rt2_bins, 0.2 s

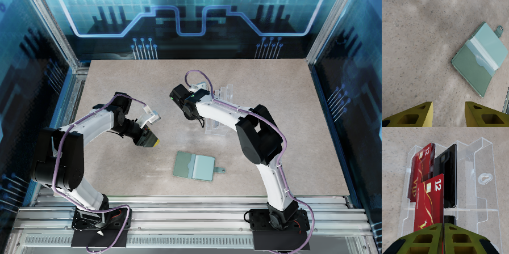R 419 -86 101, 60 -44 -67, -4 -86 52, 1. L 271 134 92, 0 -69 -73, -75 -48 46, 29. Camera -169 -12 933, 51 1 -86, 1 -100 -1

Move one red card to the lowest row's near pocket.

0 122 128 127 127 128 127 255 128 128 128 128 128 128 178
